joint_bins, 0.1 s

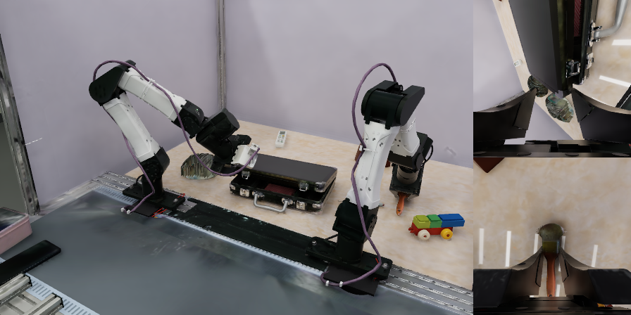R joints -14 103 45 13 -13 -13, 401 -370 19, 72 5 -69, 7 -100 0, 34. L joints -69 62 29 -19 -28 43, 184 112 105, 64 -36 -68, -72 4 -69, 76. Camera -836 -459 670, 79 44 -42, 49 -87 0

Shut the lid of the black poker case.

128 128 128 128 128 128 0 124 132 123 137 124 127 204
